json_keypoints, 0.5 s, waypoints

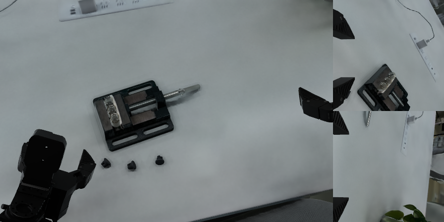R 485 -351 147, 79 21 -58, 26 -97 1, 108. L 469 154 96, 73 -9 -68, -39 -87 -30, 72. Camera 155 24 780, 46 -10 -88, -22 -98 0
{"right": {"points": [390.7, -375.6, 216.5, 468.6, -289.1, 146.2, 501.8, -412.5, 147.3]}, "left": {"points": [381.4, 165.7, 177.7, 450.9, 114.4, 82.5, 487.0, 194.5, 110.3]}}

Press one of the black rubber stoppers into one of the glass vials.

{"left": {"points": [422.1, 87.8, 192.5, 436.7, 66.1, 68.9, 494.7, 114.3, 92.6]}}
